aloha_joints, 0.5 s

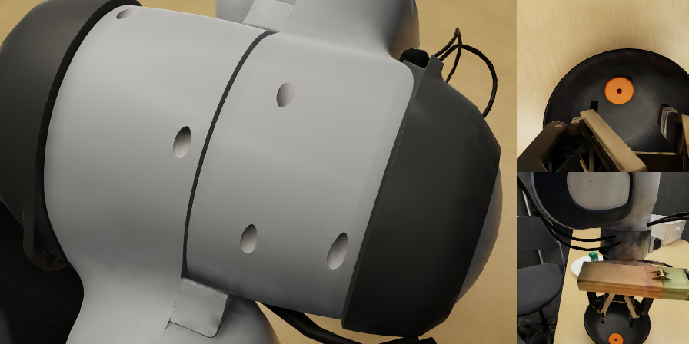R joints -19 -10 -13 -150 -10 138 -54, 339 -225 84, -10 -2 -99, -48 88 3, 61. Camera -187 2 856, 63 -13 -77, -20 -98 0
[-0.337, -0.168, -0.223, -2.620, -0.171, 2.406, -0.935, 0.69]

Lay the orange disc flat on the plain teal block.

[-0.338, -0.170, -0.223, -2.627, -0.176, 2.431, -0.948, 0.69]
